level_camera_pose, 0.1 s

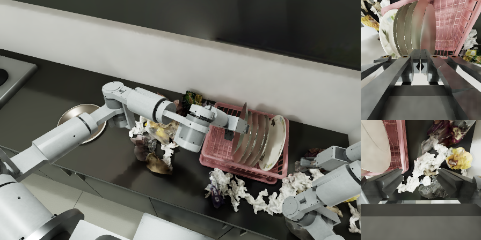R 484 768 288, 5 99 15, 95 0 -32, 67. L 227 696 430, 51 79 35, -81 31 49, 2. Camera 981, 0 83 56, 100 0 0
R621692322505599515595500468067 L557674357551579535419531549002

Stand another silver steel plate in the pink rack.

R621691322505599515595500468068 L556679358551579535419531549000
